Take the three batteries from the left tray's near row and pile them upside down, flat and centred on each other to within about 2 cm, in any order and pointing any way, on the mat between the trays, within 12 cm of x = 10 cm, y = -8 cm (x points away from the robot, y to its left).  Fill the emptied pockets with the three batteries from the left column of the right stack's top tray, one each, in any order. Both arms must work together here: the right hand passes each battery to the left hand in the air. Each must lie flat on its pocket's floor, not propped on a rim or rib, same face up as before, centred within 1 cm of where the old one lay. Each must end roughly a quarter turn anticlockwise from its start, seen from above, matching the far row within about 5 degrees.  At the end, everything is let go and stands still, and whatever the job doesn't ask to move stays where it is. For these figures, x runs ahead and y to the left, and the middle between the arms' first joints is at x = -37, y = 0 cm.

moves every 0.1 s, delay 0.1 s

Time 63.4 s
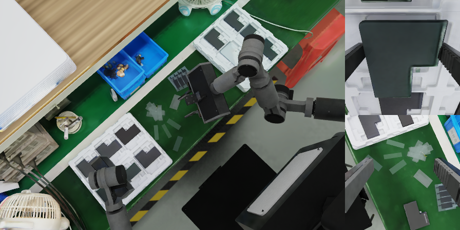C576 R508735313454589494466489594057e581722306 L452794261511599509433500574065e472743196

L500508500
L500508500
L500506500
L500504500
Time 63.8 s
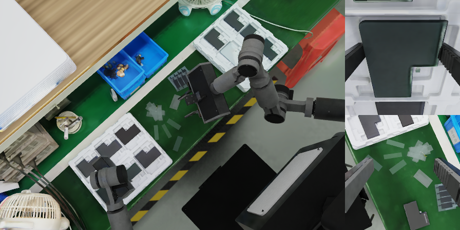C576 R508735313454589494466489594057e581722306 L452797261511599509433500574065e473744195

L500502499500500500514
L500500500500500500506
L500499500
L501499500
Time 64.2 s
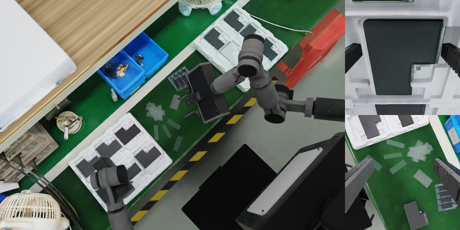C576 R508735313454589494466489594057e581722306 L452798261511599509433500574073e473744195

L500495501
L500491500
L500489500500500500508
L500489500500500500508
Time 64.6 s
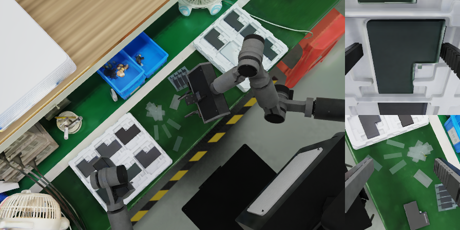C576 R508735313454589494466489594057e581722306 L453797260511599508433501575074e473744195

L500490500
L500490500
L500490500
L500490500
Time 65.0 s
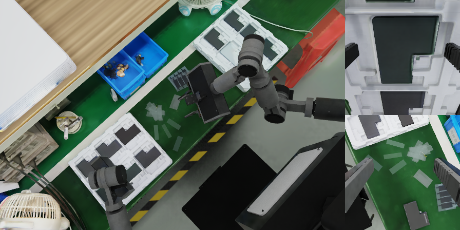C576 R508735313454589494466489594057e581722306 L453792260511599508433501574080e472743196

L500494500
hold
hold
hold
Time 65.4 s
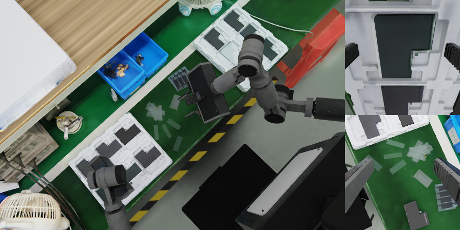C576 R508735313454589494466489594057e581722306 L452790260511599508433501574080e472742198

L519501518501500499500e509501513
L555500551502500498500e527501537
L562496557e530499541
L533496529e516498521
L506498506
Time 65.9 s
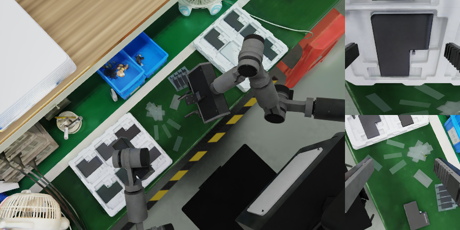C576 R508735313454589494466489594057e581722306 L472789278513598511434500575080e480742209

hold
hold
hold
R498500501498498503500 L499504499500499500491
R496501501495495507500 L498507498500499500491
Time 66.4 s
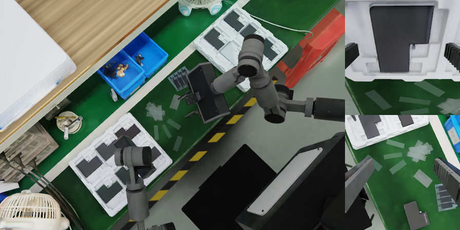C576 R508734313453588493466489593057e582723306 L472789278513599511433500575078e481742209

R496501502494495508500 L498509497
R496501502494495507500 L498509497
R496501501494495508500 L498509498500499500500
R496501501494495508500 L499509499
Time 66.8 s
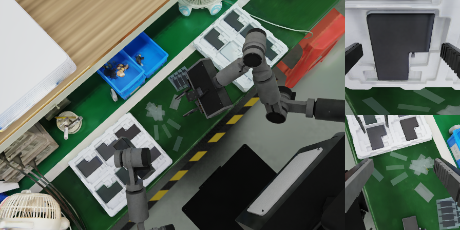C576 R506734313445581482459492591057e584727307 L471792278513599511433500574072e481743208

R496501502494495507500 L500509499
R496501502494495508500 L500510500
R496501501494495508500 L500509500
R496501501494495507500 L500507500
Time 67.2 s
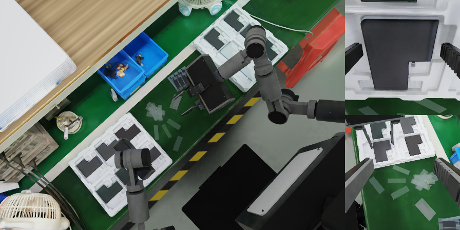C576 R504734314438573471453495588057e587730308 L471796278513599512432500573072e481744207

R496501502494494508500 L500506500
R496501502494495508500 L500506499
R496501501494495507500 L500503499500500500482
R496500501494495508500 L500501500500500500482
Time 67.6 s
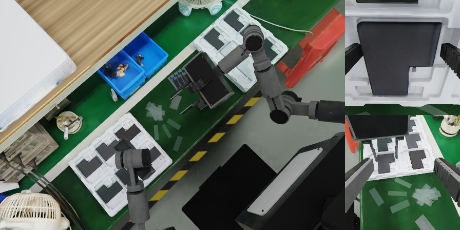C576 R502734314432561458445497584057e590733309 L471798277513598512432500573069e482745206

R496500502494495508500 L500502498500500500490
R497501502494495507500 L500499500500500500490
R497500502494495508500 L500497500500500500490
R496500501494495508500 L500493500
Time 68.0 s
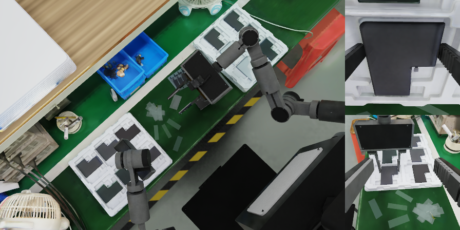C576 R501734314430548447439497579057e592735311 L471798277513598512432500573066e482745206

R496501501494495507500 L500491500
R497500502495496506500 L500491500
R498500502496497504500 L500493500
R498500501497497504500 L500494500
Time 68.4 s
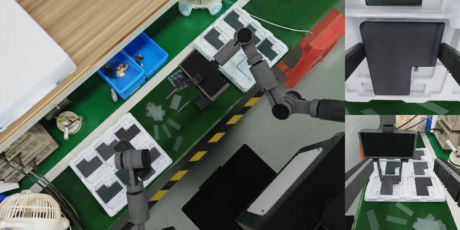C576 R499735315430536439433497575057e593736313 L471796276513599511432501573066e481744206

R498501500497497504500 L500494500
R498500501497497504500 L500494501
R498500501497498504500 L500494501
R499497501496497505500 L500492500
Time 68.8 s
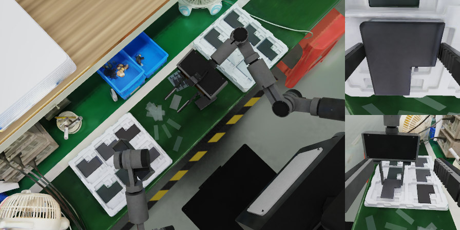C576 R499735315431530434430496572057e593735315 L470794276513599511432501573066e481744207

R500493500495495507500 L500490500
R500492500494494508500 L500489500
R500493499494494508500 L500488500
R500496500497497504500 L500493501
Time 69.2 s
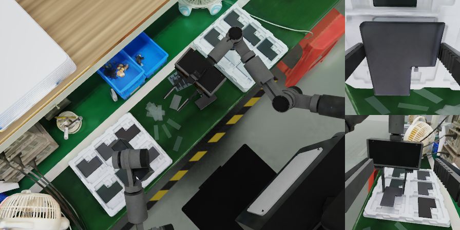C576 R498733315433518428426494567057e593734318 L470790276512599511432501573066e480743208

hold
hold
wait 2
L502501501500501498490e501500500
L507503502501502494490e502500501
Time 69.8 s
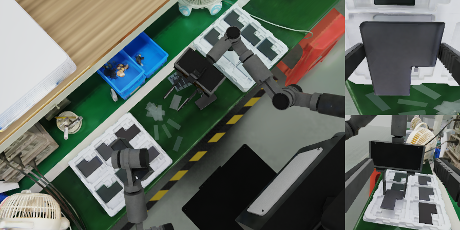C576 R498732315434513426425493565057e593733320 L470788276513599511432501573066e480742209

L514505506503504488490e503500502
L522504511506505481490e504499504
L529500517510506476490e506499506
L534494522514506472490e508498507
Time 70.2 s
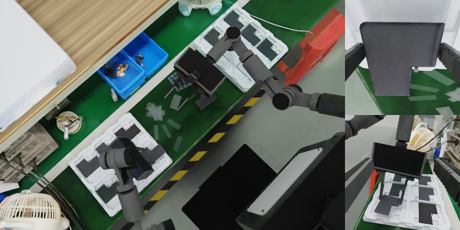C576 R498732315434513426425493565057e593733320 L476789279531594514437509577066e481742210

L537485528519504469490e509498508
L536473535525501468490e510499508
L531462540529497468490e510498508
L521452541530493470490e511497509
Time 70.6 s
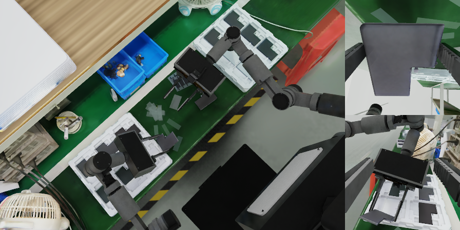C576 R498732315434513426425493565057e593733320 L493781293573557539447509585065e485741214

L512447539530490472490e510497510
L502447535529488475490e509496509
L493452529525487478490e508496508
L488460523520487482490e507497507
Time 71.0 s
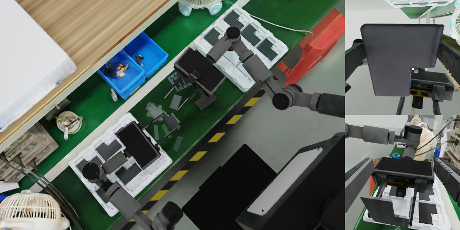C576 R498732315434513426425493565057e593733320 L497760309577502564436496577065e490740217

L488470516515489487490e507499505
L492483508508493493490e505500503
L497494502503497498490e503500501
hold
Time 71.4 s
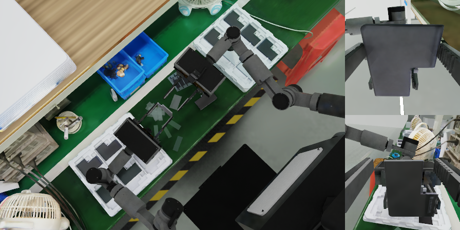C576 R498732315434513426425493565057e593733320 L493749315566478572426494567065e492739219

hold
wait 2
L504497503
L507493506501501499490
L505495504
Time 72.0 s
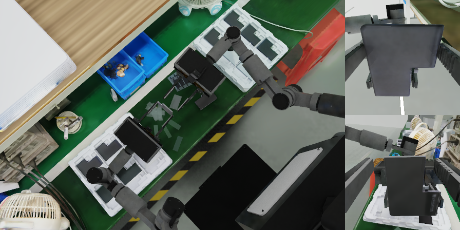C576 R498732315434513426425493565057e593733320 L494747316566477572425493566065e493739220

L504494504501500499490
L506493505
L506494505501500499490
L504495504
